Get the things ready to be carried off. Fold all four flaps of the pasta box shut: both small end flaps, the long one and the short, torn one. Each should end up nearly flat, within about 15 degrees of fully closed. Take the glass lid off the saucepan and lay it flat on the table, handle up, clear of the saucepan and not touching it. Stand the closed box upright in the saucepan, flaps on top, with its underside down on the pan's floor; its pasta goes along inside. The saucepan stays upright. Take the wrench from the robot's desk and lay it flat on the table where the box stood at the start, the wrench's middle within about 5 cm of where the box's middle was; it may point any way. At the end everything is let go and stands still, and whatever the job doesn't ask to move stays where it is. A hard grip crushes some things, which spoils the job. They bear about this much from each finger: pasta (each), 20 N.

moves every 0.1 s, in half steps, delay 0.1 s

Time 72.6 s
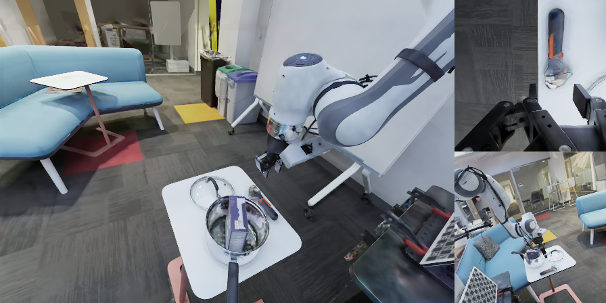C535 R546598361511598517411517457043e612449317

hold
hold
hold
hold
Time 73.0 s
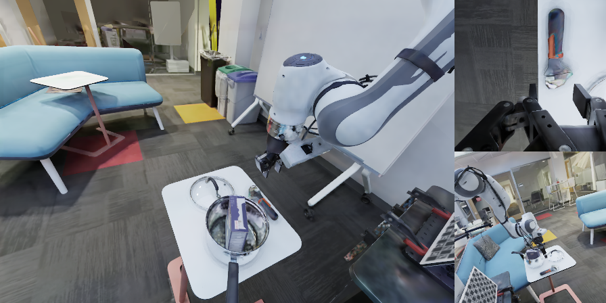C535 R546598361511598517411517457043e612449317

hold
hold
hold
hold
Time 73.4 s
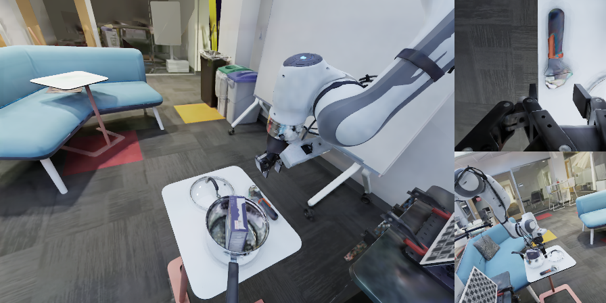C535 R546598361511598517411517457043e612449317

done
